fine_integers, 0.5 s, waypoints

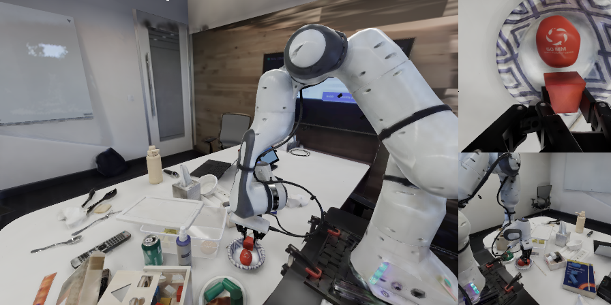R 391 49 63, 1 1 -100, 95 32 1, 36. Camera 78 553 654, 62 -71 -34, -75 -67 3
39073,4878,6334,18332,25478,226,3633

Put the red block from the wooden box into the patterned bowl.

39019,4963,4805,18451,25479,185,13
